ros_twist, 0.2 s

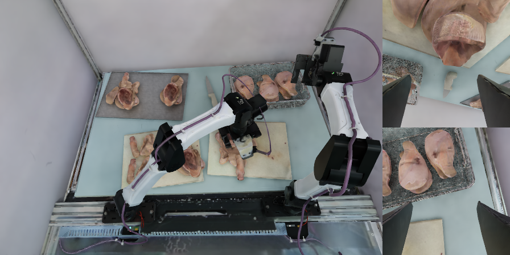R 419 -396 256, 80 -17 -57, -21 -98 0, 83. L 285 -121 124, 14 -11 -98, -27 95 -14, 83. Camera -200 16 931, 53 4 -85, -2 -100 -6

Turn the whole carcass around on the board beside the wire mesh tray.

right_twist: {linear: {x: 0.000, y: 0.000, z: 0.000}, angular: {x: 0.00, y: 0.00, z: 0.00}}
right_gripper: {position: 0.083}
left_twist: {linear: {x: -0.006, y: 0.005, z: -0.011}, angular: {x: 0.05, y: -0.01, z: -0.03}}
left_gripper: {position: 0.083}
